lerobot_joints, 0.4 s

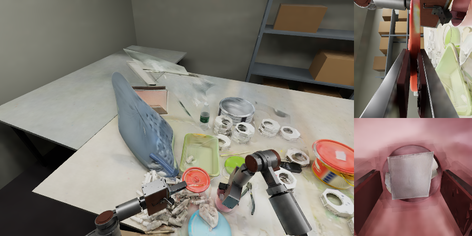R joints 124 -82 -108 -81 24 105 -44, 447 -232 54, 7 13 -99, 89 -45 1, 54. L joints -86 -82 143 -93 61 -13 27, 419 -29 208, 43 -90 -1, -1 1 -100, 5. Torso joints 112. Base. Camera 57 -1 838, 78 0 -62, 1 -100 1
{"right_j1.pos": 123.6, "right_j2.pos": -81.6, "right_j3.pos": -107.9, "right_j4.pos": -81.1, "right_j5.pos": 23.9, "right_j6.pos": 104.6, "right_j7.pos": -44.3, "right_grip.pos": 65, "left_j1.pos": -86.2, "left_j2.pos": -81.5, "left_j3.pos": 142.6, "left_j4.pos": -92.5, "left_j5.pos": 61.3, "left_j6.pos": -13.1, "left_j7.pos": 27.2, "left_grip.pos": 6, "t1.pos": 112.0, "forward.pos": 0.0, "left.pos": 0.0, "turn_left.pos": 0.0}

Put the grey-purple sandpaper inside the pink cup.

{"right_j1.pos": 123.6, "right_j2.pos": -81.6, "right_j3.pos": -107.9, "right_j4.pos": -81.2, "right_j5.pos": 23.9, "right_j6.pos": 105.3, "right_j7.pos": -44.3, "right_grip.pos": 60, "left_j1.pos": -86.2, "left_j2.pos": -81.5, "left_j3.pos": 142.6, "left_j4.pos": -92.5, "left_j5.pos": 61.3, "left_j6.pos": -13.1, "left_j7.pos": 27.2, "left_grip.pos": 0, "t1.pos": 112.0, "forward.pos": 0.0, "left.pos": 0.0, "turn_left.pos": 0.0}
